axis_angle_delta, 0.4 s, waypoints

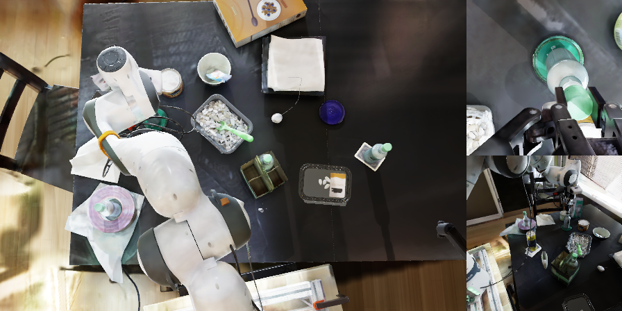R 714 173 160, 0 0 -100, 79 61 0, 26. Camera 283 -24 1352, 18 -4 -98, -20 -98 0

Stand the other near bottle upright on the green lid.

position: -0.1 0.0 0.2; rotation: -0.24 0.97 0.05 0.1; gripper: 4.8
